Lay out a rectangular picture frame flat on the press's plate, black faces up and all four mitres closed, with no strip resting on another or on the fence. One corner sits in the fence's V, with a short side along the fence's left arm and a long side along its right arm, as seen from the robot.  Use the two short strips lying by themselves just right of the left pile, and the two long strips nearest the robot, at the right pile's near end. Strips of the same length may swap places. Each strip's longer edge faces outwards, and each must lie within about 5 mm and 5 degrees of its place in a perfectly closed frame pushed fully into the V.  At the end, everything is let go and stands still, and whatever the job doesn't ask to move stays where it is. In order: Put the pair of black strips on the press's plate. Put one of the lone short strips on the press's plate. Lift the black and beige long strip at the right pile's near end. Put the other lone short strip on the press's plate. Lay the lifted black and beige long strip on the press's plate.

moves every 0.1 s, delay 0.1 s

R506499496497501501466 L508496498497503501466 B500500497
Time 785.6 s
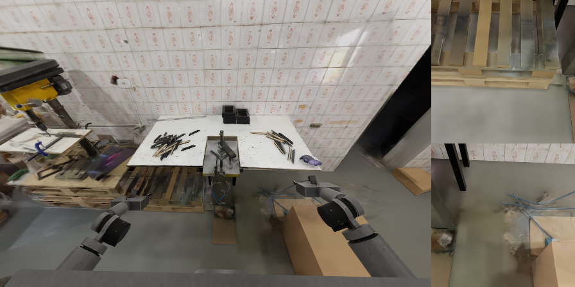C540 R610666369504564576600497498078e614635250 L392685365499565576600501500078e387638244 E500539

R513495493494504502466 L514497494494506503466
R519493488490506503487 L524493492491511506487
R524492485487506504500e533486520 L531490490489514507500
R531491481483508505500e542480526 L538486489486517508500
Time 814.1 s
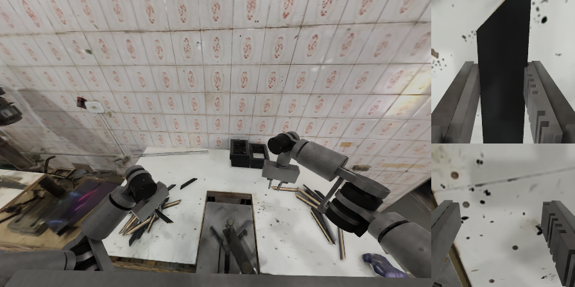C540 R570666357497600491596500474036e595588305 L429674329500600501554500584019e398628281 E500539

R513492513501494500500
R508493509500496499500 L500498499
R503496505
R501499502 L500504500
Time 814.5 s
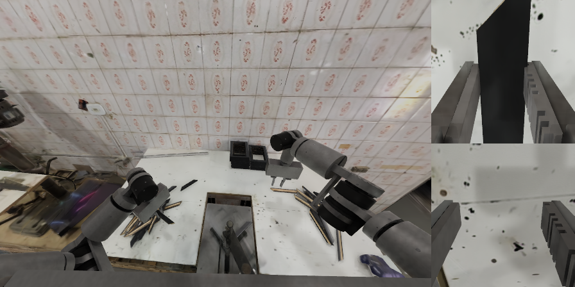C539 R579661360498600494598501482036e595580302 L434671327500600501553499585019e402622278 E500539

L499504500
L499503500
L500502500
hold
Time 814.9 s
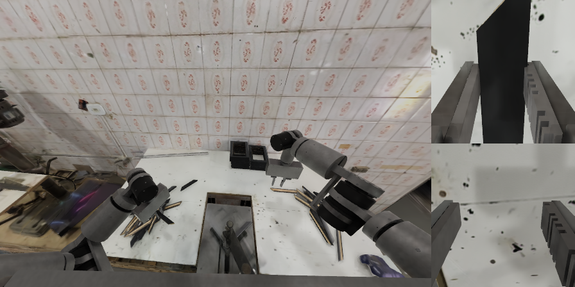C539 R579661360498600494598501482036e595580302 L433671327500600501553499585019e402622277 E500539

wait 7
R500499500500500500500 B501495494
B501490489
B501485484
B501482482
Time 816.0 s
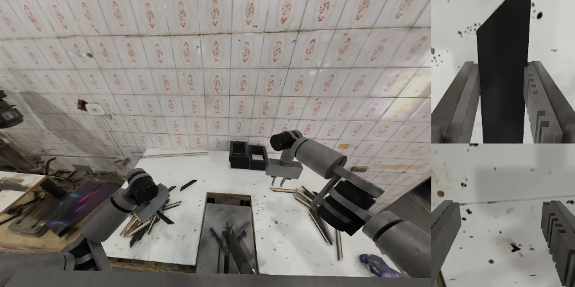C539 R580661360498600494598501482036e596580302 L434671328500600501554499584019e403622278 E500539

B501481480
B501481479
B501481479
B501481479
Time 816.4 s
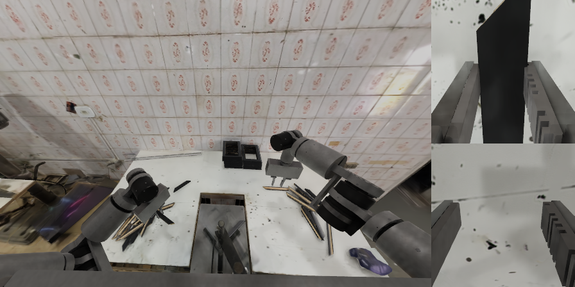C539 R579666362498600494598501481036e594586304 L433677332500600501555499584019e400628282 E500539

B501481479
B501481479
B501481480
B501481480
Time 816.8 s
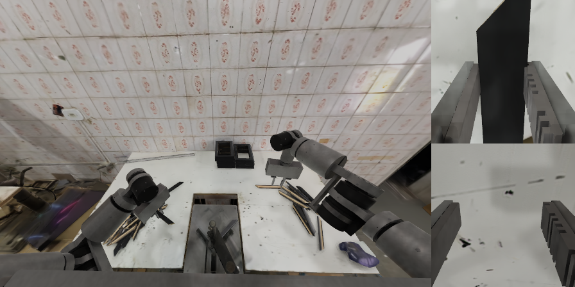C540 R571672363498600494598501481036e587591305 L426682332500600501554499584019e393634282 E500539

B501481480
B501481480
B501481479
B501481479
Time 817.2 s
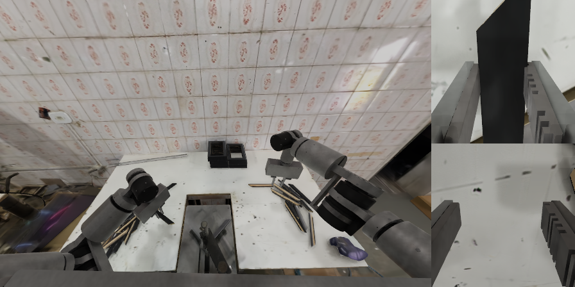C540 R573668358498600494598501482036e588588300 L427679326500600501554499584019e395630277 E500539

B500481479
B500481479
B500481479
B499481480
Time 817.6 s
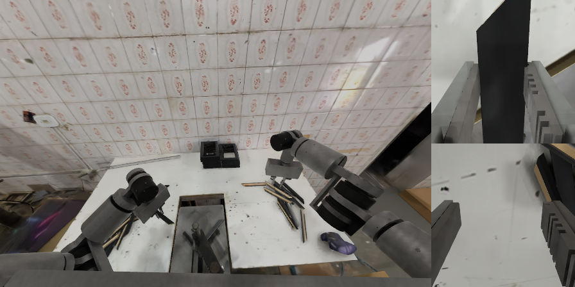C539 R575665361498600494598501481036e590584304 L429675331500600501555499584019e397626281 E500539

B499481480
B498481480
B498481480
B498481479
